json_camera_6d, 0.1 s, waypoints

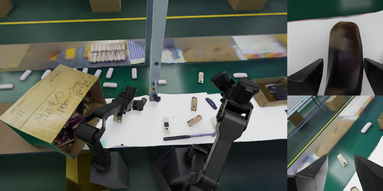R 365 -45 651, 42 -51 75, 67 73 13, 32. L -94 61 997, 0 6 100, 100 4 0, 47. Camera 894, 0 -55 -84
{"right": {"position": [0.365, -0.045, 0.651], "rotation": [0.616, -0.446, -0.650, 0.667, 0.733, 0.129], "gripper": 0.032}, "left": {"position": [-0.094, 0.061, 0.997], "rotation": [0.044, -0.997, 0.058, 0.999, 0.044, -0.004], "gripper": 0.047}}

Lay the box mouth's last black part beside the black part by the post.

{"right": {"position": [0.364, -0.045, 0.641], "rotation": [0.602, -0.429, -0.673, 0.673, 0.726, 0.140], "gripper": 0.032}, "left": {"position": [-0.094, 0.056, 0.987], "rotation": [0.042, -0.997, 0.061, 0.999, 0.042, -0.007], "gripper": 0.066}}
